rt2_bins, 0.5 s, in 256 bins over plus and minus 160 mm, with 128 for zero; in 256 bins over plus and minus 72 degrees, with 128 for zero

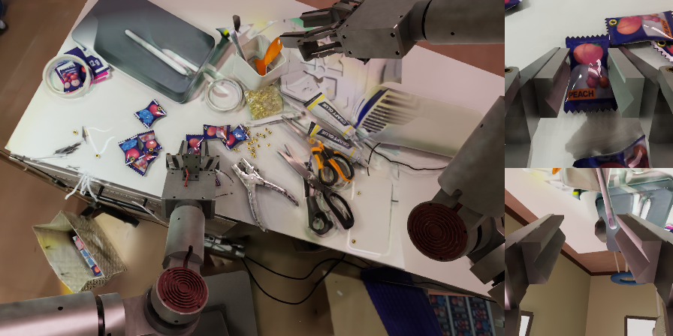R 584 -221 235, 55 36 -75, -64 76 -11, 39. L 473 -38 17, 72 -11 -68, -15 -99 0, 29. Camera 265 -27 640, 23 -19 -95, -15 -97 16

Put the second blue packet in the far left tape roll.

0 128 128 128 128 128 128 131 139 143 183 128 128 128 175
